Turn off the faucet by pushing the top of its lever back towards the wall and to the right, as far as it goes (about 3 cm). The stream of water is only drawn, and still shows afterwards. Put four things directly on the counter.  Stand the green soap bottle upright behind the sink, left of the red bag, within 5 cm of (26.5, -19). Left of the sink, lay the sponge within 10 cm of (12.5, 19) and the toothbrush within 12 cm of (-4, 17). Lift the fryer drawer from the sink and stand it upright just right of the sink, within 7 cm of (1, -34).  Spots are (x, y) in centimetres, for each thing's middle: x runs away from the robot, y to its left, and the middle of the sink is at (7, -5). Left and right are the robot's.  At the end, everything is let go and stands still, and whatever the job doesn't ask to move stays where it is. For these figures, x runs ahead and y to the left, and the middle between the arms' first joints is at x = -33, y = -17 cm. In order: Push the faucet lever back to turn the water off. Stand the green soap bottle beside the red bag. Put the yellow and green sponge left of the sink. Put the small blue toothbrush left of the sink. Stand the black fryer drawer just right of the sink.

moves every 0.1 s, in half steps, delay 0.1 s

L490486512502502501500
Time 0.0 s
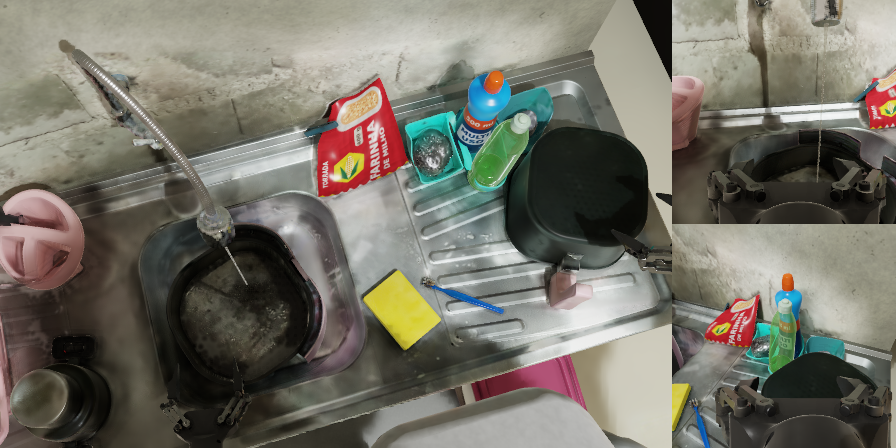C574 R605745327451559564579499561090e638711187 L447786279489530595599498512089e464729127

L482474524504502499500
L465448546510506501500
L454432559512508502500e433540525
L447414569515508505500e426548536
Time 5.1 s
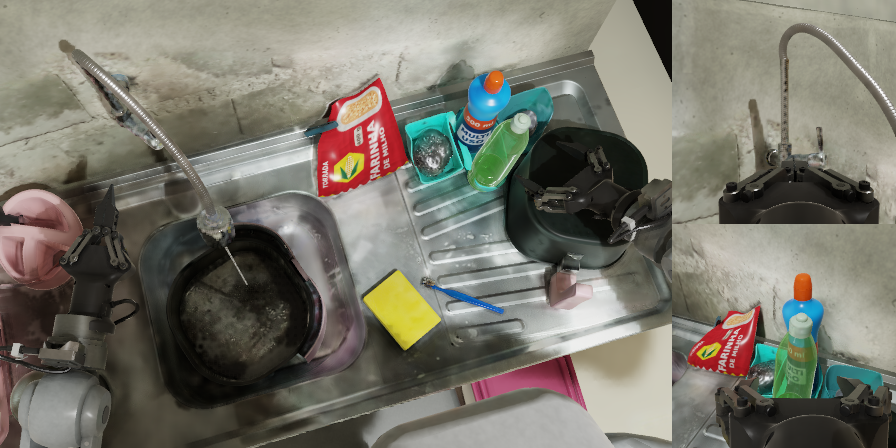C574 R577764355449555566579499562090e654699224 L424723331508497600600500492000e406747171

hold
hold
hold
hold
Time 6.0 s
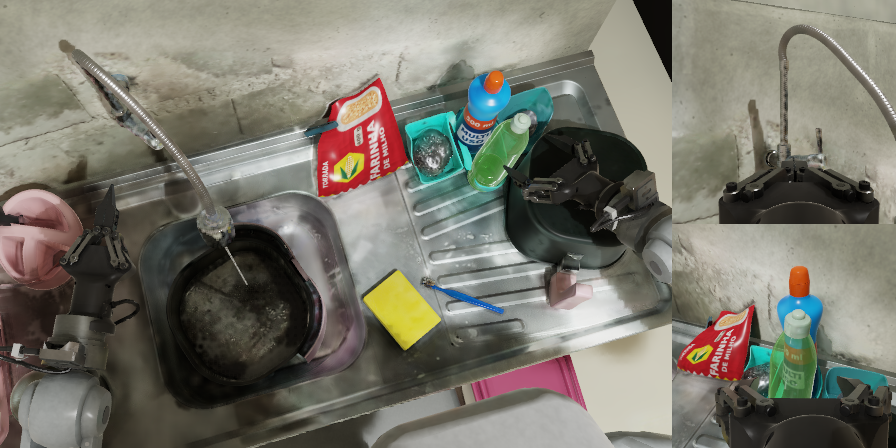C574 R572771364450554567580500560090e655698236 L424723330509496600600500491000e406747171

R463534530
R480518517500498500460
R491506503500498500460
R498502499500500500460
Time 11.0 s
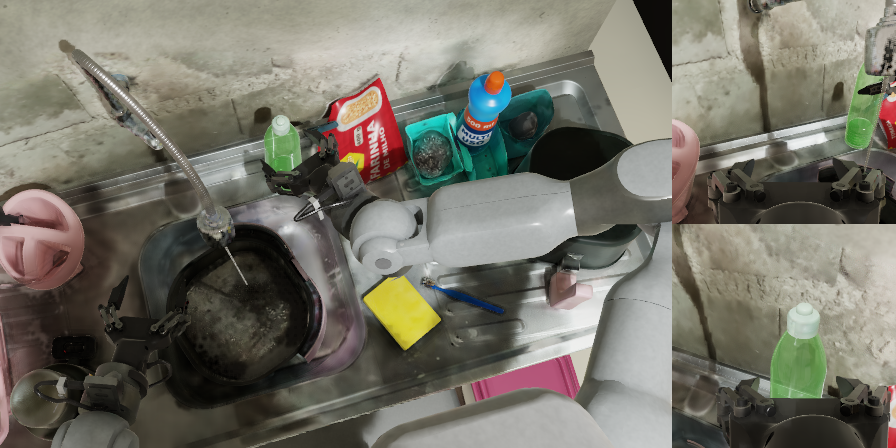C574 R474776366448554566579500561089e599701318 L429770309507545589600499493089e406733156

R502504501
hold
hold
hold
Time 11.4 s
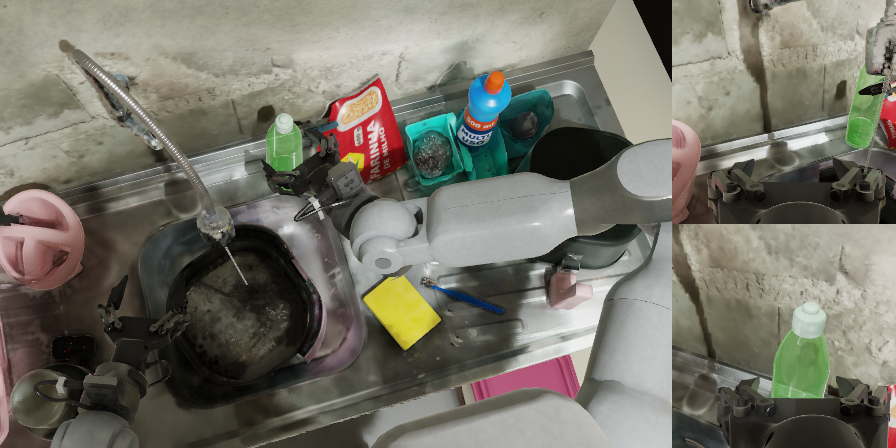C574 R475776366449554566579500561089e599701318 L429770309506545589600500493089e405733156

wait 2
R511488485
R522476469
R545454445 L520512502494500500500e470478522
R563440432 L541522502489502501500e454474540
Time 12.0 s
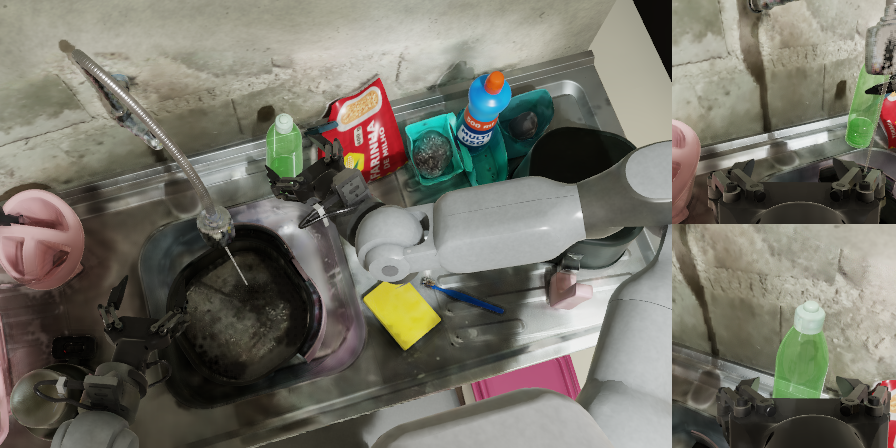C574 R478773362449555566579499562089e603700316 L429771309506546589600500493089e404733158

R592446439496500499500 L582532505483510501500
R617458455492502498500 L607546506477510499500
R636470473491504495500 L627542504475512499500e488568599
R642478482490504493500 L639538499473512498500e475552626
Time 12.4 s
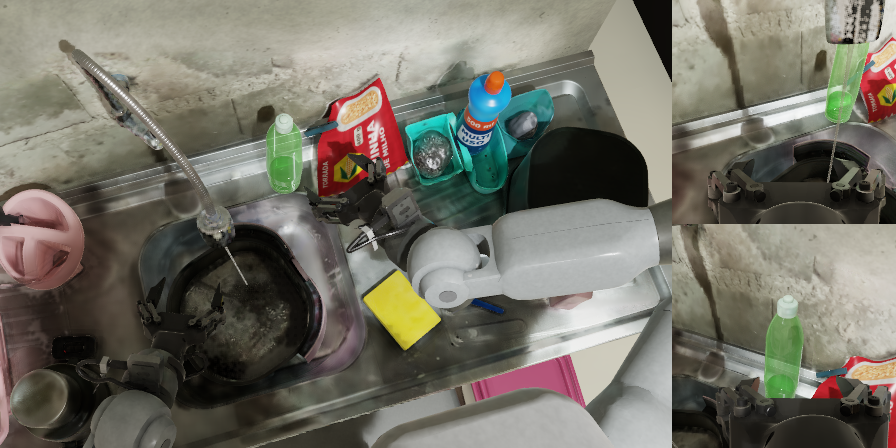C574 R496765350450559563578499563089e622695304 L445781310509559580599500490089e398736172

R646480489489506495500 L641528492471496493500
R643480490491506495500 L641524485468480490500
R645482497493506496500 L655516475464472487500e604638675
R646482504491506495500 L659512468462466488500e494424842
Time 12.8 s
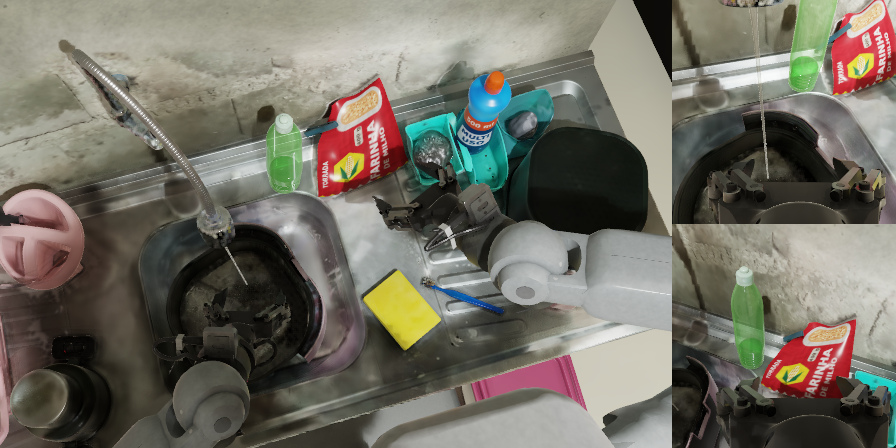C574 R523763345453567558577499563089e644694277 L468788307505575566600493500089e398748201

R593486510496508499500 L614504477473478492500e454366794
R593484519498508499500 L588518459463470503500e484250858
R615494509491502495500 L600522448455460503500e569224855
R641490525494508494500 L608520448452454506500e635258804
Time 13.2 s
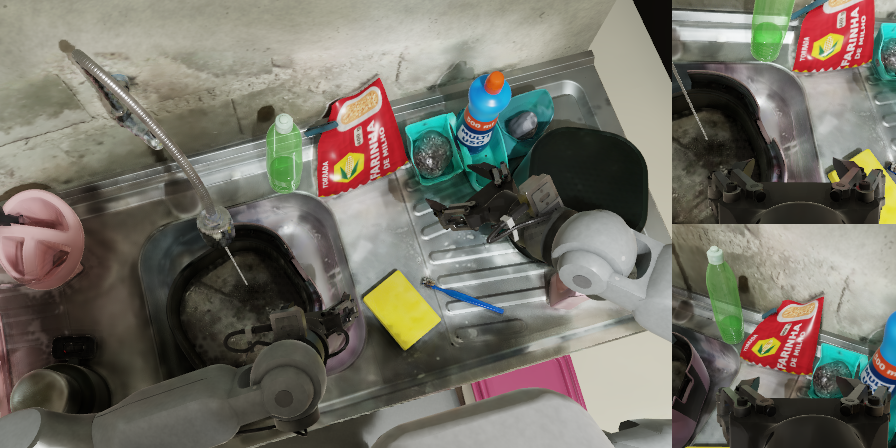C574 R544763344456572553577500564089e653697254 L496789302509585551597480517089e403738245

R634490527494506494500 L607516454451448508500e672322728
R609506513492504493500 L610518484458452506500e663424637
R587512509492506493500 L614522517470464497500
R541506502 L586526521475470492500
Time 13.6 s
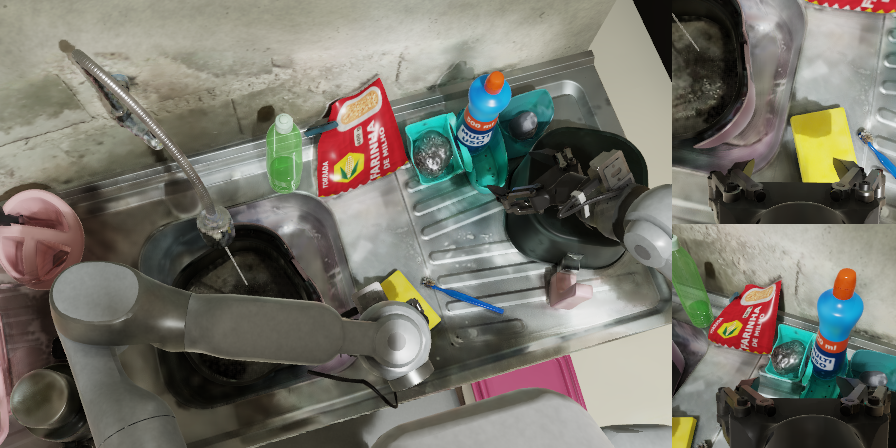C574 R566761349459576551579500562089e655691240 L519793294497598521585491551089e428713284

R518502502 L562522524481480494500
L529512515490490497500
Re499484497 L513502506
Re499484497 L507496498
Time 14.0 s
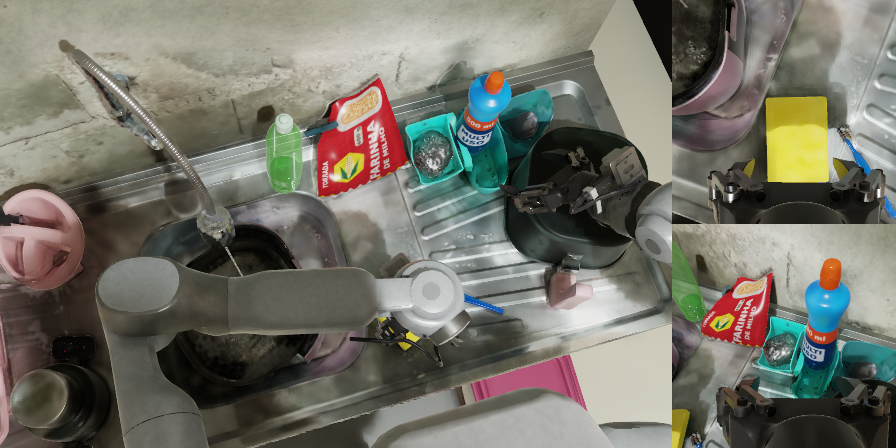C574 R570761349461577551579500561089e655688238 L529797297498599510578495562089e437719286

L507496498
L507496498
L507496498
L505498497
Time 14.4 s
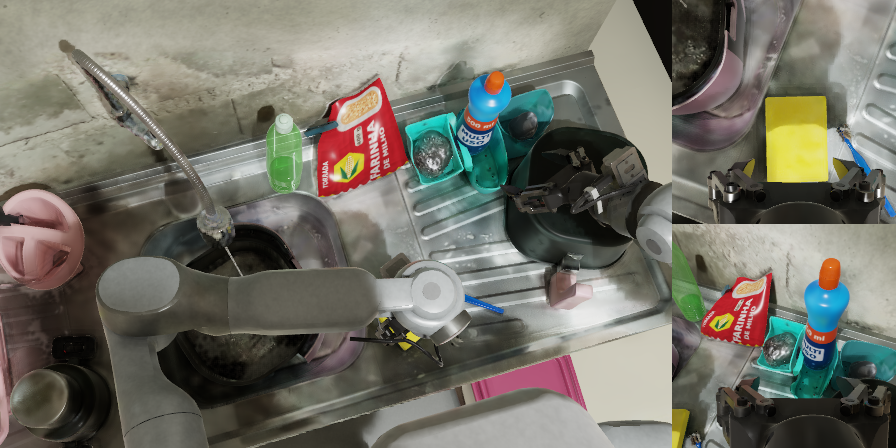C574 R570762349461577551579500561089e655687238 L529797297498599510578495562089e438719286

hold
hold
hold
hold
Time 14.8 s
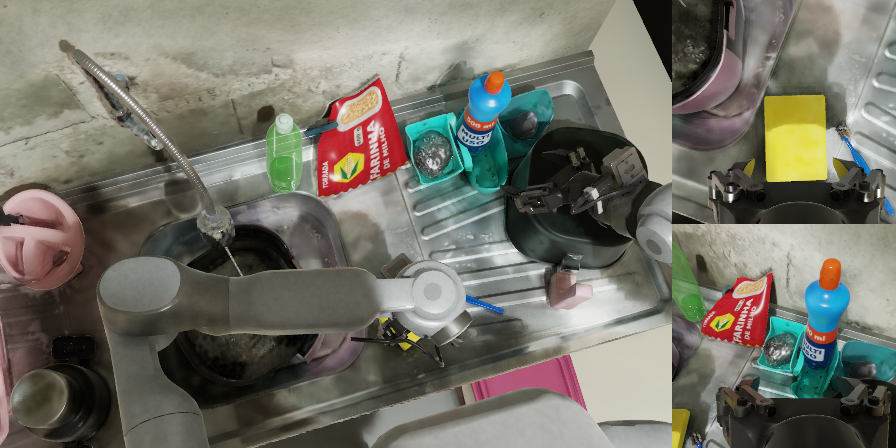C574 R570761349461577551579500561089e655686238 L529797297499599510578495562089e438720286

L504522501
L507544504
L503558505
L500560506e507546485
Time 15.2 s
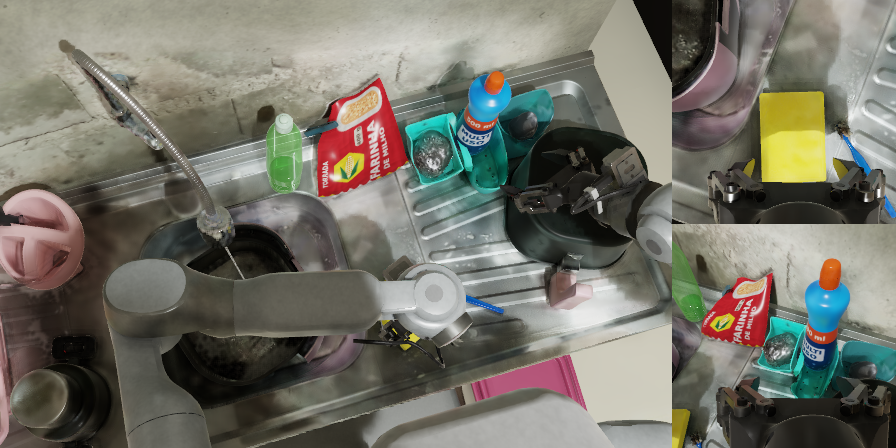C574 R570761349461577551579500561089e655686238 L531802297499599510578494562089e439722285

L498556506e503546482
L495552503
L494530505499498502460
L493512502499498502460
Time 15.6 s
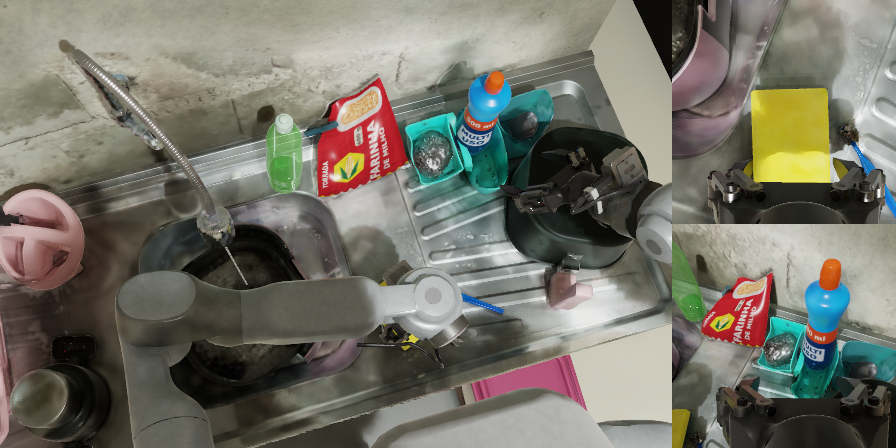C574 R570761349461577551579500561089e655686238 L531812298499599510578494562084e440729283

L495504503500500500460
L495504503500500500460
L495504503499500502460
L495504503499500502460
